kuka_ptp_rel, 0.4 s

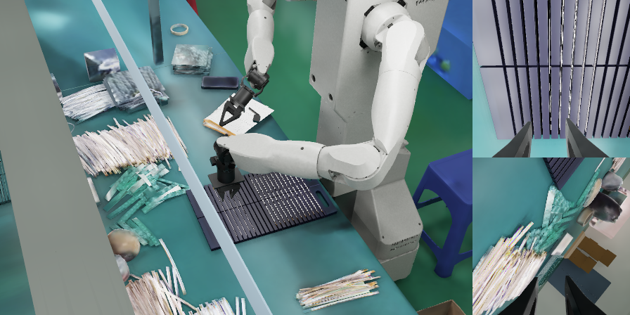R joints -20 -62 64 127 66 -31 34, 454 -135 163, 80 28 -53, 30 58 76, 23. L joints 61 45 -84 -93 -8 45 70, 565 162 109, 0 0 -100, -100 5 0, 29. Camera 1083 1425 1556, -29 -67 -68, -92 40 0

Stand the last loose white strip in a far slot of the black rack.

R: GRIP(23.5)
L: PTP_REL {A1 -0.51, A2 -0.25, A3 0.86, A4 0.67, A5 -0.92, A6 -0.67, A7 0.81}
L: GRIP(29.7)
